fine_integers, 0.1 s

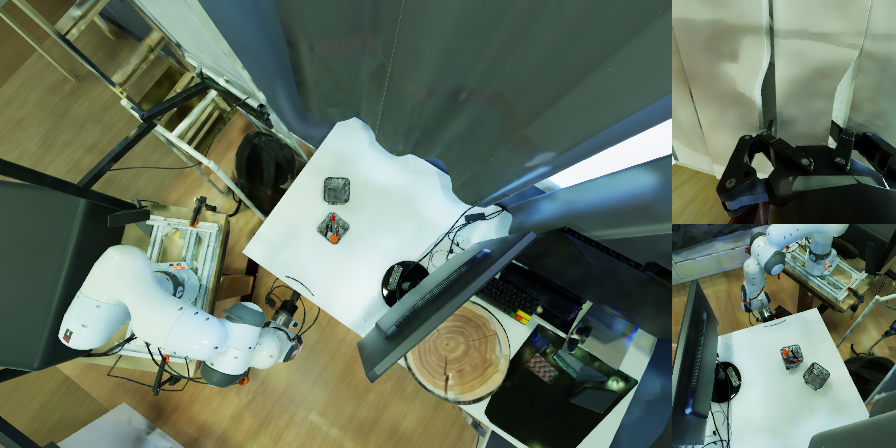R 406 63 -218, 36 89 -28, 11 26 96, 88. Camera 543 128 1143, -2 16 -99, 99 13 0
40604,6294,-21806,4500,23076,17279,8820

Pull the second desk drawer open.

40310,6038,-22035,4471,23294,17104,8820
